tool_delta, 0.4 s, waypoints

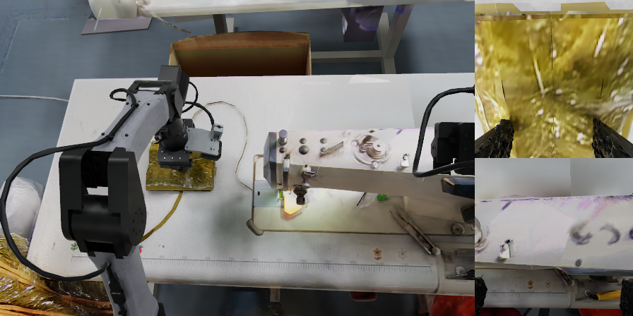R 284 550 260, 3 89 45, 100 1 -7, 94. L -201 822 394, -3 100 -1, -5 -1 -100, 55. Camera 864, -8 90 43, 100 9 0

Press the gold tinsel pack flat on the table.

R500500500 L497500515500502500508
